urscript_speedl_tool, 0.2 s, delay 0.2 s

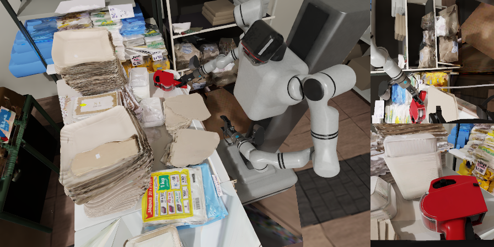R -46 901 1022, -78 61 11, 15 1 99, 50. L 198 837 637, -29 37 88, 12 93 -36, 65. Camera 957, 0 80 60, 100 0 0

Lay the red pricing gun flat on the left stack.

speedl(in_tool([0.007, 0.001, -0.028, 0.00, 0.12, 0.00]), a=5) # right
rq_move(220) # right
speedl(in_tool([0.000, 0.000, 0.000, 0.00, 0.00, 0.00]), a=5) # left
rq_move(0) # left
